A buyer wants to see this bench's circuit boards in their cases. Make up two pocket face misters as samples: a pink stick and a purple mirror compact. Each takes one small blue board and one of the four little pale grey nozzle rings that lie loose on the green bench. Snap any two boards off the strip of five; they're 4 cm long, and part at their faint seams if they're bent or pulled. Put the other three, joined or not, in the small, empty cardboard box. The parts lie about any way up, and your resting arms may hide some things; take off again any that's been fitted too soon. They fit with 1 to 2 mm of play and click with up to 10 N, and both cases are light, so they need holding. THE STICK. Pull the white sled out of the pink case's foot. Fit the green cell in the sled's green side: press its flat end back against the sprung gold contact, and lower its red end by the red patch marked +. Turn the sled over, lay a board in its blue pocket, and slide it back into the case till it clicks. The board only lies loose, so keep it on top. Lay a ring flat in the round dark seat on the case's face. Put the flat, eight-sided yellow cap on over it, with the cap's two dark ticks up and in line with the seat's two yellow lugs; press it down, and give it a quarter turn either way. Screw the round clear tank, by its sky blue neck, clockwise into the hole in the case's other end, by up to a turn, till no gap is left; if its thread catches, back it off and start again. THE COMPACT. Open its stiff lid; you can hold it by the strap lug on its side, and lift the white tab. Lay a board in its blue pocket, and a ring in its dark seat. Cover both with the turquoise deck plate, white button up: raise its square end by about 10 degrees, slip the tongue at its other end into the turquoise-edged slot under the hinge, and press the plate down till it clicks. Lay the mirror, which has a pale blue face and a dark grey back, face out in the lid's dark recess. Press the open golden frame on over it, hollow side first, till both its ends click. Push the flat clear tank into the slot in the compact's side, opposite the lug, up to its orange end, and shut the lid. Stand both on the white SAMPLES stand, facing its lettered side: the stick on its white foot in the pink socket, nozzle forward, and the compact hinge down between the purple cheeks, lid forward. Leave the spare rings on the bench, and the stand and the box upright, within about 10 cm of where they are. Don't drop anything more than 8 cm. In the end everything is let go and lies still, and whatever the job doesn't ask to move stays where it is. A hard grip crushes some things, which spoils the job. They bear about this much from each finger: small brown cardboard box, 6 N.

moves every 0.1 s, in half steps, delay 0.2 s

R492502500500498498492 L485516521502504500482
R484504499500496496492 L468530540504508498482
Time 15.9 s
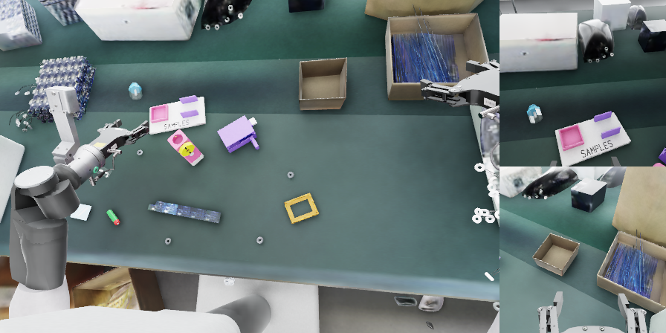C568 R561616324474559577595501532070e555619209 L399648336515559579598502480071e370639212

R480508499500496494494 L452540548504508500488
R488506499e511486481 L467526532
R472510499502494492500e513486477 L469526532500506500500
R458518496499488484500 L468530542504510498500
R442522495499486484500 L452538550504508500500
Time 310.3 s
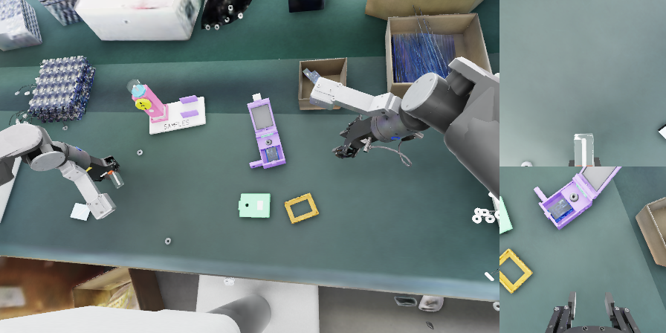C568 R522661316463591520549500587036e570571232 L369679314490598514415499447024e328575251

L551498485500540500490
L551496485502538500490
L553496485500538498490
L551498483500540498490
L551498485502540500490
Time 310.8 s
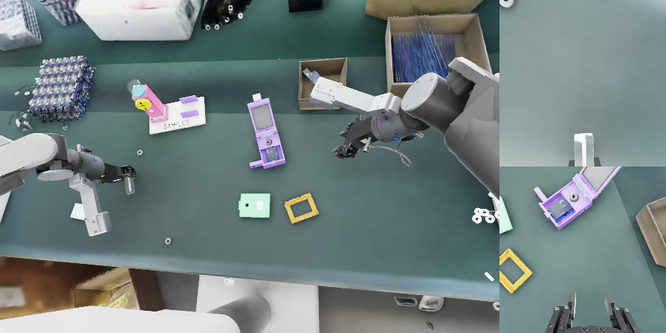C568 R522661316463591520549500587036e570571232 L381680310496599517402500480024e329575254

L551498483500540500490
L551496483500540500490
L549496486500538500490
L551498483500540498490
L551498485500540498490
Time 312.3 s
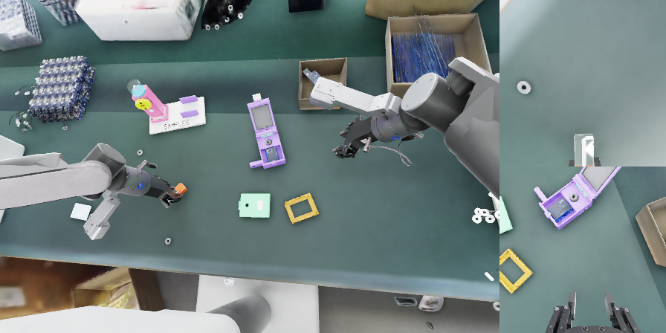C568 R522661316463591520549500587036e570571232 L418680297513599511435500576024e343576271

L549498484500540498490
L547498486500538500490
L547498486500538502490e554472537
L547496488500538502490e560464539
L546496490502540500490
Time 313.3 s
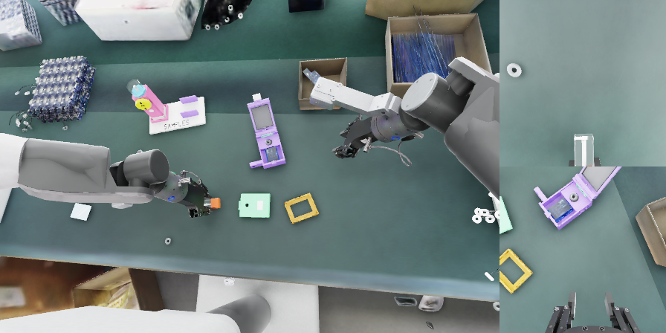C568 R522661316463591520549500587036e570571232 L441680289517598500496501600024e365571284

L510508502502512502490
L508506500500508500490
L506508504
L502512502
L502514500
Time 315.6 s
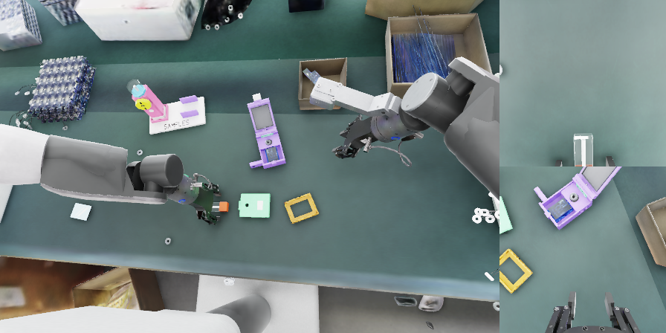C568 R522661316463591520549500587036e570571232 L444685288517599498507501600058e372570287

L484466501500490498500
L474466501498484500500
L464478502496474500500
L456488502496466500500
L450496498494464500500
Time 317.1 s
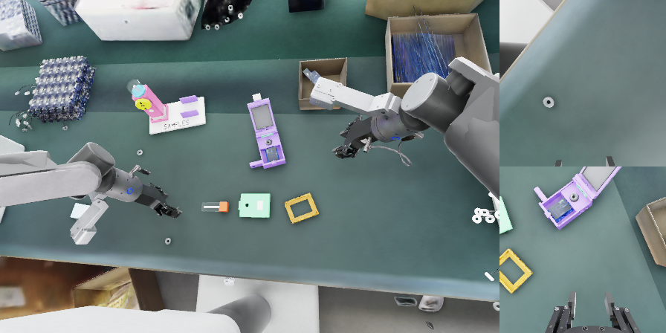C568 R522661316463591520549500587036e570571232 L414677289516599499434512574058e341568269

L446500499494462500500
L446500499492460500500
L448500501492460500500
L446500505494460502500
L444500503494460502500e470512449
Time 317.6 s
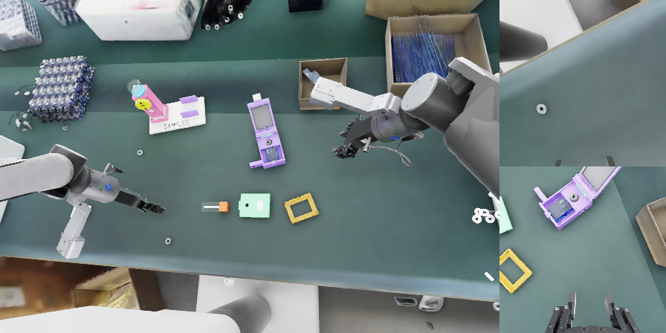C568 R522661316463591520549500587036e570571232 L402676289516599498412516545058e332568258

L446500501494460502500e471514447
L448500501494460500500
L448500501494460500500
L444500503494460502500
L444500503494460502500
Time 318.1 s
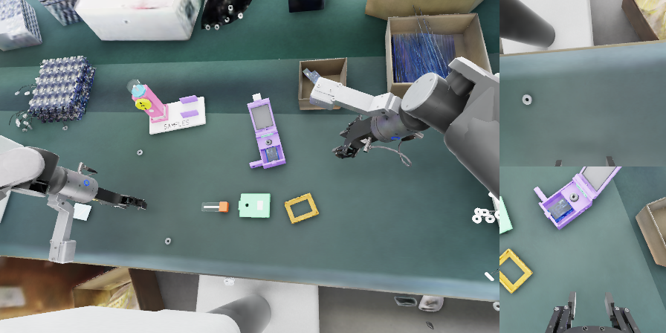C568 R522661316463591520549500587036e570571232 L388676289516599498402516511058e326570247

L446500503494460502500
L446500501494460502500
L446500501494460500500
L444500501494460500500
L444502503494460502500
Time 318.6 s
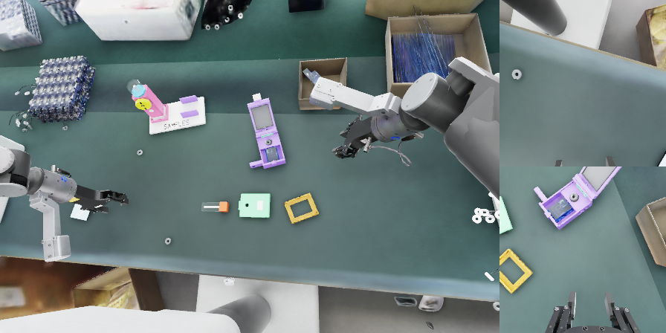C568 R522661316463591520549500587036e570571232 L374676290516599498405514471058e322570236

L446500501492460502500
L446500501492460502500
L444500503494460502500
L444500503494460502500
L446498503494460502500
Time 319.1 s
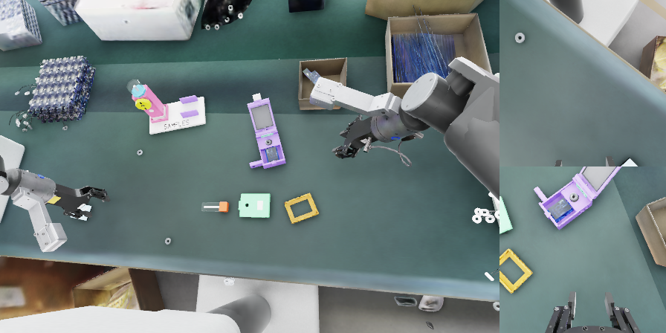C568 R522661316463591520549500587036e570571232 L362675290515599497420511441058e320571229

L446498503494460502500
L446498503494460502500
L444500503494460502500
L450500502496464500500
L456498502496470500500
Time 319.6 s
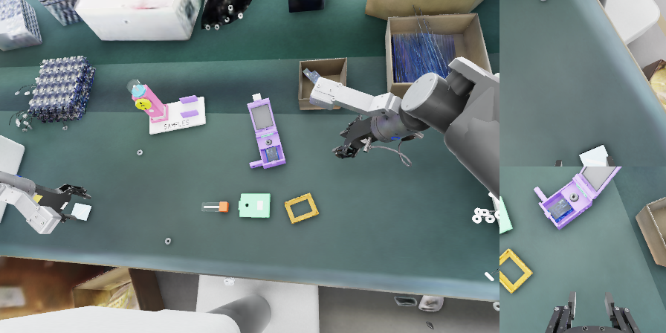C568 R522661316463591520549500587036e570571232 L349675290515599496446505416058e320572224

L464498502496476502500
L472498501496480502500
L478500501498484500500
L480500501498486500500
L482500501498488500500
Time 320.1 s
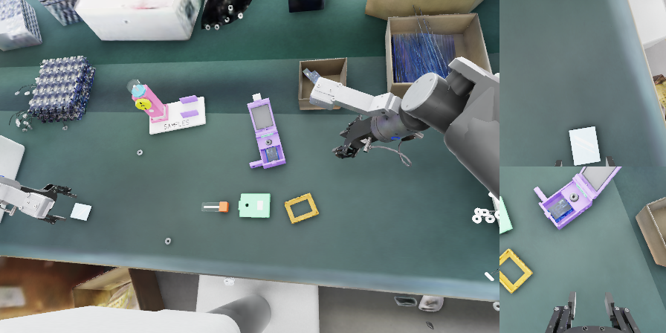C568 R522661316463591520549500587036e570571232 L339675291516599496468502405058e319572222

L484500501498490502500
L486500501498488502500
L486498501498488500500
L490498500500494500500
L494500500
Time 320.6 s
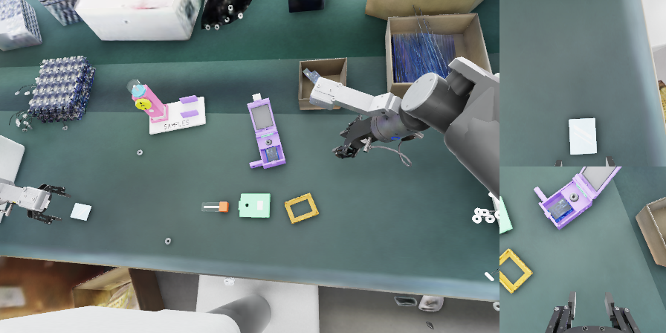C568 R522661316463591520549500587036e570571232 L336675291515599496477500403058e319572222

hold
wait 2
L504504498
L510508498
L512512495
L508510494
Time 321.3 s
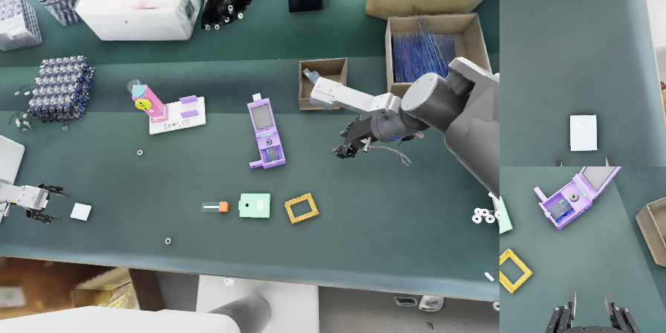C568 R522661316463591520549500587036e570571232 L336675291515599498479501402058e319572221

L508510494
L510512494
L512514493
L512514493
L512514493
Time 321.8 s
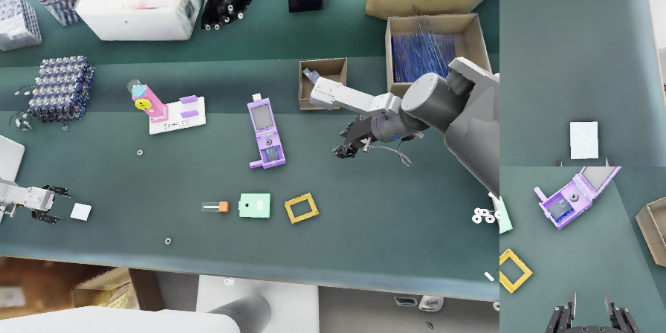C568 R522661316463591520549500587036e570571232 L337677291515599498479501402058e319572222

L512514493
L512514493
L510510494
L508512494
L508514496
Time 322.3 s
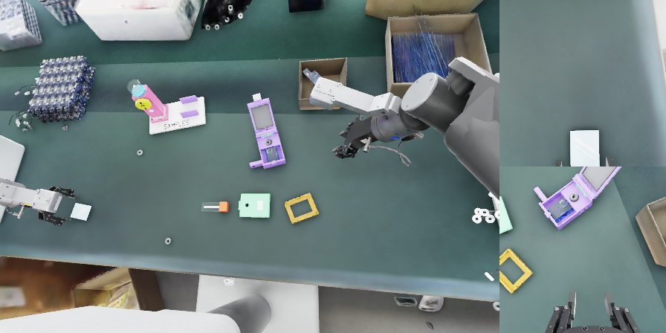C568 R522661316463591520549500587036e570571232 L340680290515599497478501402058e320572224

L506516494
L504516494
L504516494
L504516494
L502514494
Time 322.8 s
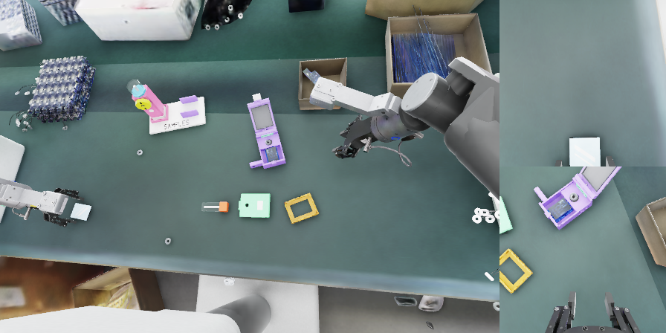C568 R522661316463591520549500587036e570571232 L341683290515599497478501402058e320572225

L500510496
L500506496
L500502496
L500502496
L500502496
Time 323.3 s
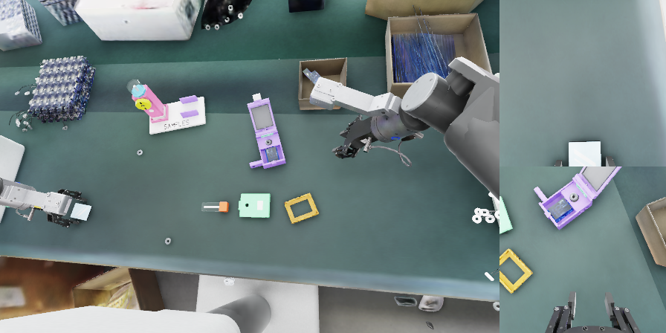C568 R522661316463591520549500587036e570571232 L342685290515599497478501402058e320572227

L500502496
hold
L502502498498498500471
L502502498498498500471
L500500500500500500481
L498500500500500500489
L500500500500500500489
L500500500500500500489
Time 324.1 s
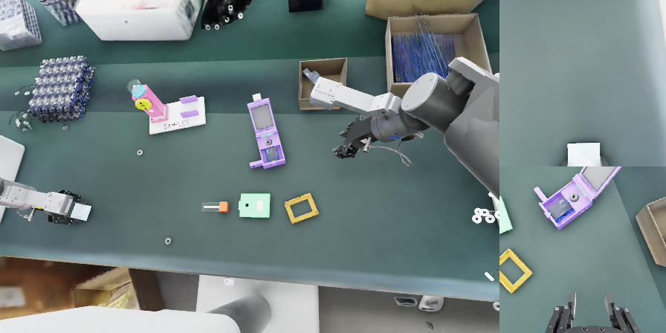C568 R522661316463591520549500587036e570571232 L342685289515599497479500402041e320572227

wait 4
L500492500
L500484500
L518474503
L534468502504498498490
L556472499506498496490
L566478495508496496490
L562484495506498496490
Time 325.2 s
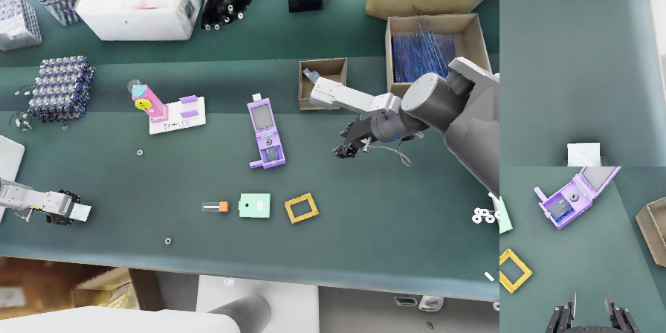C568 R522661316463591520549500587036e570571232 L346681288516599497480500402041e320572223

L562488495504498494490
L570492495506496494490
L576494490506498494490
L547498488
L548498490502500498490
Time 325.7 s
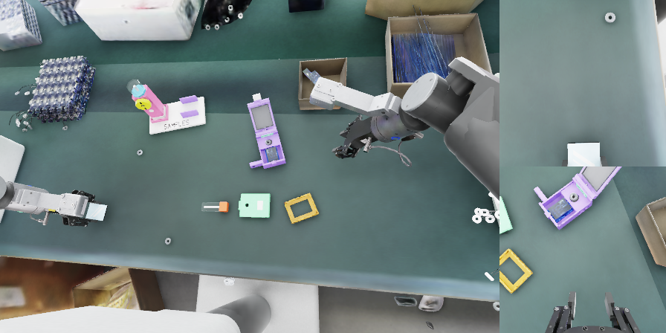C568 R522661316463591520549500587036e570571232 L362678287520598502484506402041e319572221

L562496491504498496490
L579496484502502494490
L548498490
L549498488500506496490
L561498487500506494490
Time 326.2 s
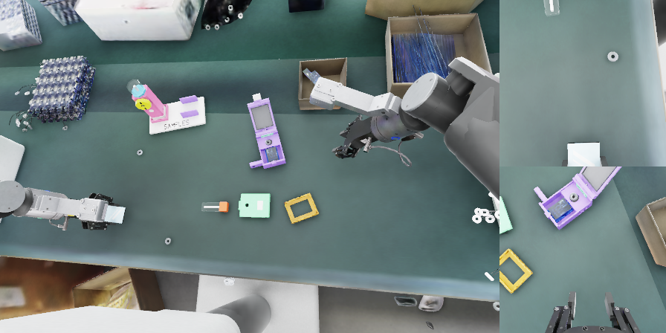C568 R522661316463591520549500587036e570571232 L376677284523597505485508402041e320572224

L575498482500510494490
L546500490500508496490
L547500488498512496490
L561502487496514494490
L575500482496518494490e513518551
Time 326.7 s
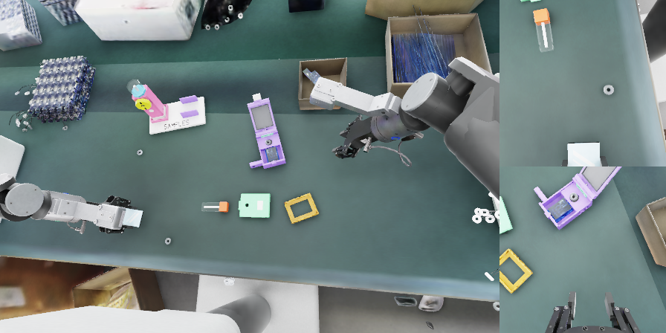C568 R522661316463591520549500587036e570571232 L389677282527596503479509403041e321572231

L573500482496520496490e516522549
L577502480496520494490
L575502482496520494490
L575502484498520498490
L573502486500520502490
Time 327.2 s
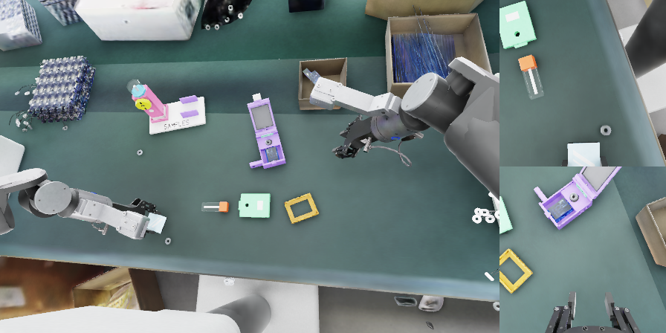C568 R522661316463591520549500587036e570571232 L407677278531595495464507407041e325575245

L571502485500520502490
L571502485500522506490
L571504485502524510490
L569504485504524508490
L567506485502522510490e571526563
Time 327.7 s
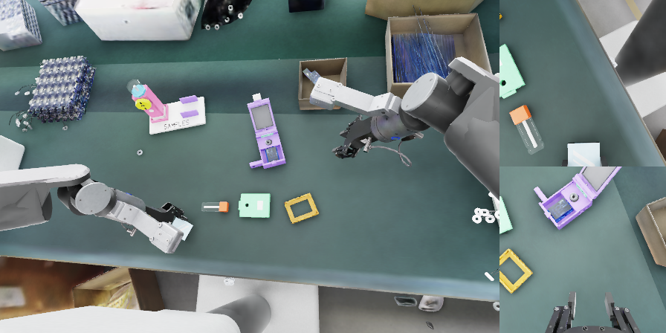C568 R522661316463591520549500587036e570571232 L424678274525596490448505415041e336578262

L561506487502520510490e573526557
L559504487502518506490
L538504492502512506490
L530506495502510504490
L526510497502508504490
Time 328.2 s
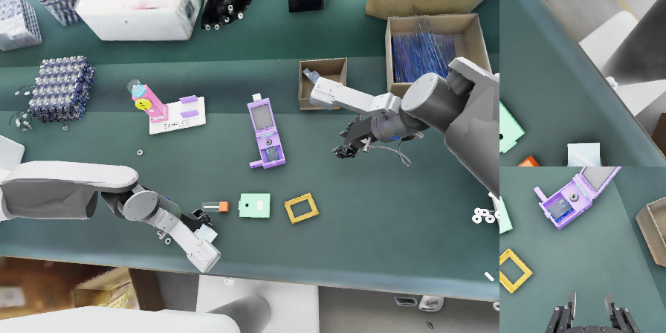C568 R522661316463591520549500587036e570571232 L438680270516598488434501425041e353583277

L522510497502506504490
L518510497500506502490
L514508495500506502490
L510510498
L506514498
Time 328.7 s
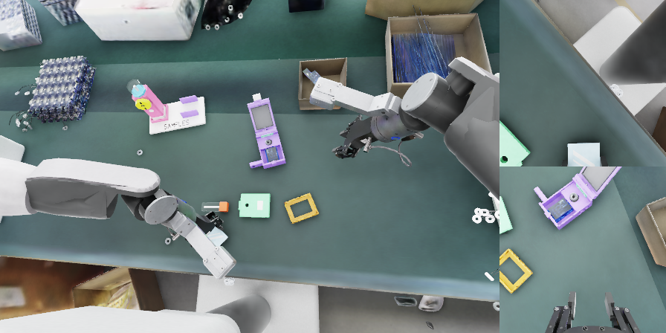C568 R522661316463591520549500587036e570571232 L444682269512599489429500429041e361585281

L504516500
L502510500
L502506500
hold
hold
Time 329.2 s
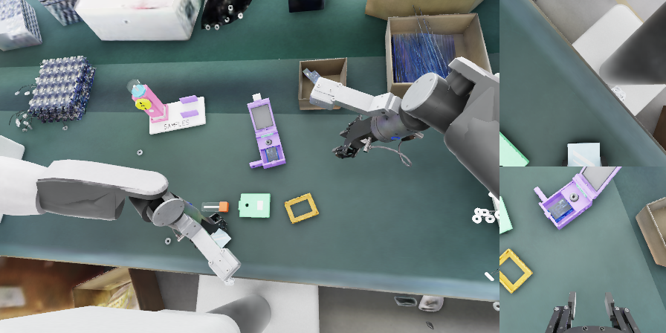C568 R522661316463591520549500587036e570571232 L445685269511599489429500430041e363586282

hold
hold
R473506485500494500534 L500500500500502500515
R449514470500486498534 L500500500500502500515
R434520459498482498522 L500500500500500502512
R457514472498490498505
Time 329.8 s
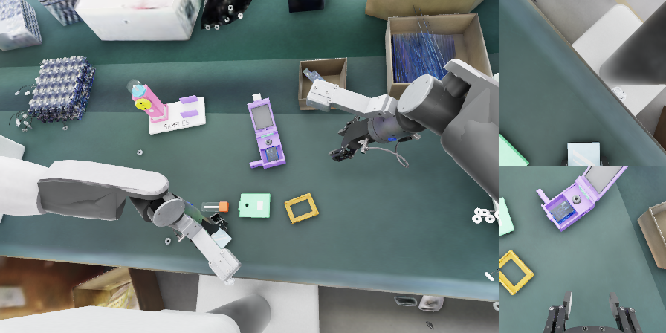C568 R518662314463591519545500589065e570571232 L445685268511599488428500430053e363586282

R459514474498490498500 L500498502
R448516468500486498500 L498496502
R434520459498482498500 L500496500
R456514470498488500500
R457514472498488500500e496514508 L500488500
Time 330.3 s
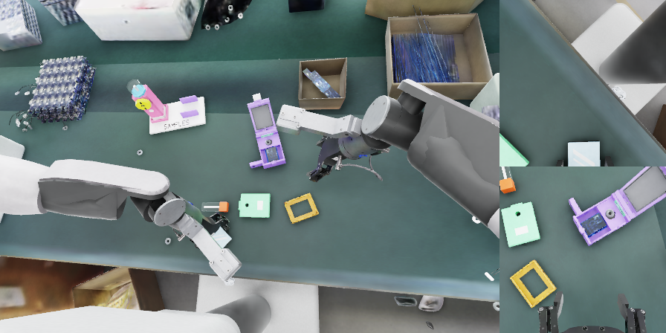C568 R505665307462591514535499594069e569572234 L445685269511599489428500430055e363586282

R448516468500486498500 L498480502
R432520457498484498500 L500476504500498498500
R456514470498490498500 L500484502
R457512472498488500500 L500480504500496494500
R446516469500486498500 L500470506500494492500
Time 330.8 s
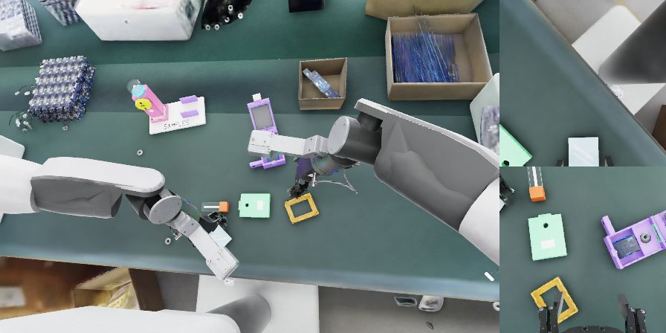C568 R493668300462592510525500597069e567574239 L445682269511599488429500430055e361584282

R434520459498482498500 L502464510500492490500
R456514470498488500500 L504476506500496494500
R459514472498490500500e489518519 L504480508500492490500
R448516466500486498500 L506474510499488484500
R432518457498482498500 L505472512497484482500
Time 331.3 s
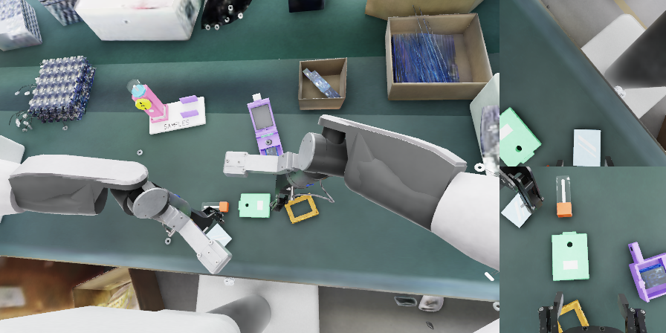C568 R483671294462592506515500599069e564575244 L445676271518598489432504426055e356583279

R454512470498488500500 L502482506497490488500
R481504487 L504476510497486484500
R496500496 L509464514497478474500
R498500498 L507462520497474470500
L507464520495474470500
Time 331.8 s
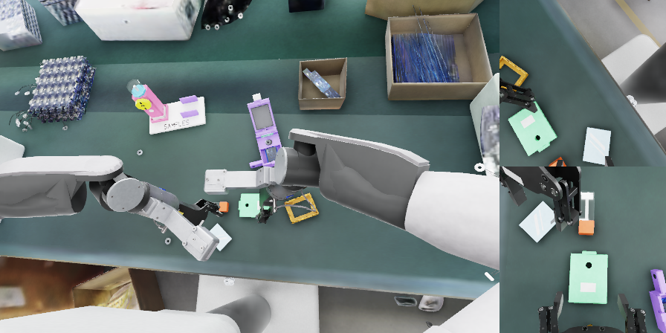C568 R474674288462593502507500600069e561578249 L447669274534593490444512418055e347583272

L509478530493474470500
L512492537493474470500
L512514549489474473500
L515528555487474473500
L517538561487474475500
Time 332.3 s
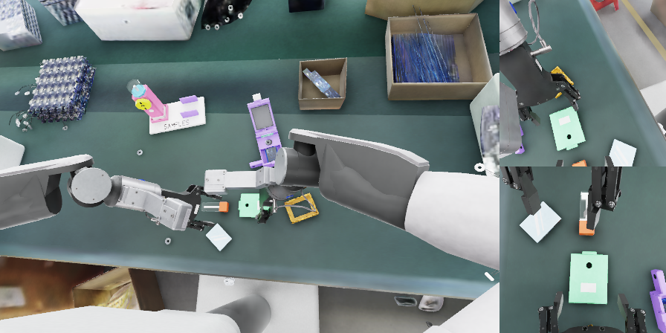C568 R474674288462593502507500600069e561578249 L450663282561580497468520407055e336586261

L519538557487476473500
L519538559487476473500e518552493
L517540559485474475500e522556493
L519536555487476475500
L516532545489480479500
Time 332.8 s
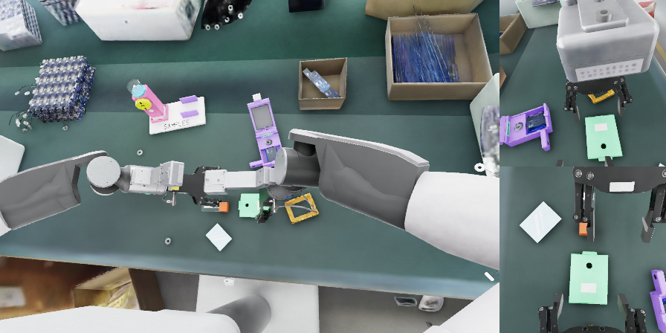C568 R473674288462593502507500600069e561579249 L455670298579561504495514401055e338596259

L514528537491484482500
L513522529493488486500
L509516524493490488500
L509512518496492490500
L507512514496494494500
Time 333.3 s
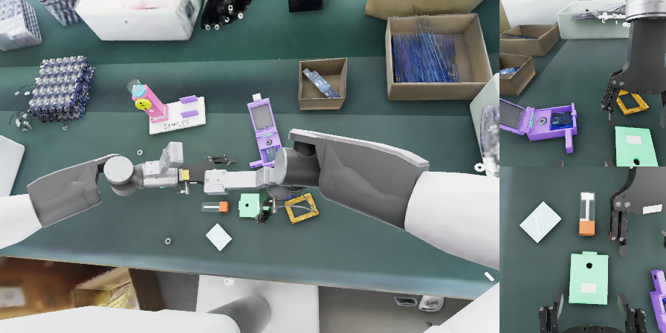C568 R473674288462593502507500600069e561579249 L459676308587548513511505401055e344605259

L507508512496494494500
L506506510498496494500
L504506508498496496500
L504506508498496496500
L506506510498496494500
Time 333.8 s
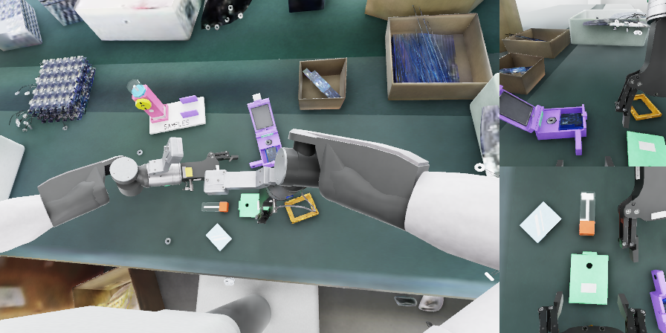C568 R473674288462593502507500600069e561579249 L460679312589543516517502401055e346608259

L506506508498496496500
L504502502
hold
hold
hold
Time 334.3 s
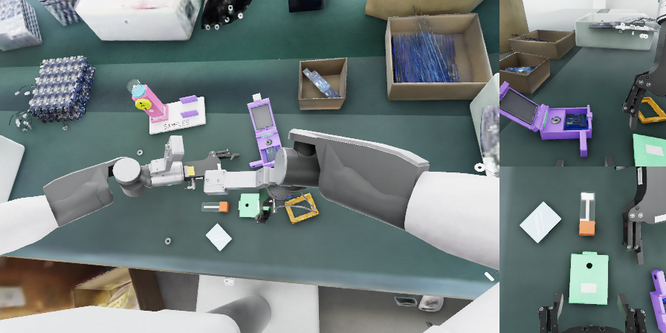C568 R473674288462593502507500600069e561579249 L461679314589541518519501402055e347610259

L506502500498500500475
L512502501498500500475
L516504501500500500484
L514504503
L514506503
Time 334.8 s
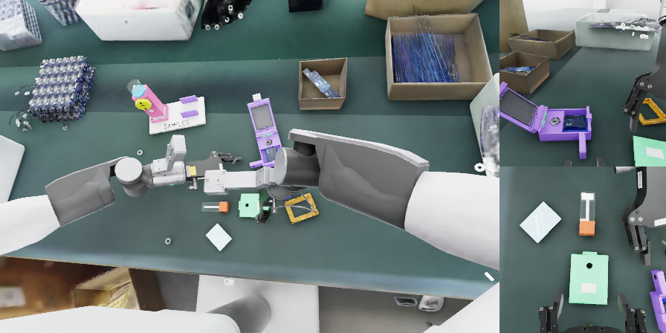C568 R473674288462593502507500600069e561579249 L462680314589541518520500402031e349610260

L514506503
L514506501
L514506501
L514506501
L514506501
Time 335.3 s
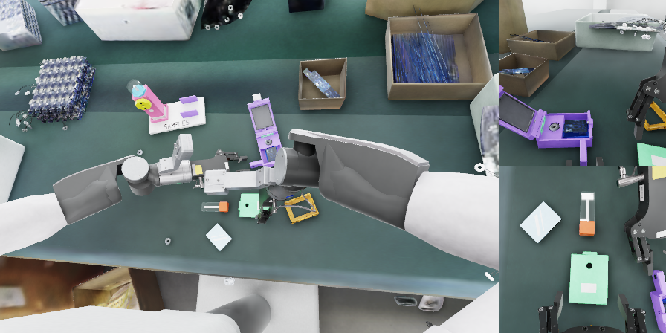C568 R473674288462593502507500600069e561579249 L466680315590541518520500402031e351612261

L514506501
L514508501
L510506502
L508506502
L510508502
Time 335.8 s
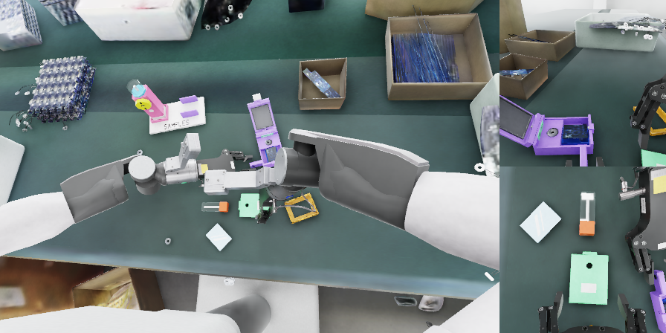C568 R473674288462593502507500600069e561579249 L469681315590541518520500402031e354613262

L514508501
L514508501
L508506500
L506506500
L508508500
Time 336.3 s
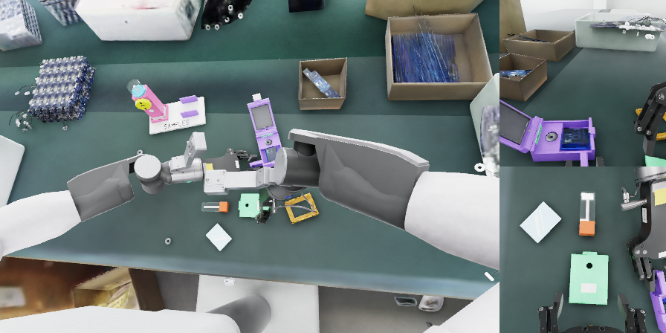C568 R473674288462593502507500600069e561579249 L472682316590541518520500402031e356614263

L506506500
L502504498
L500504498
L500504498
L500504498
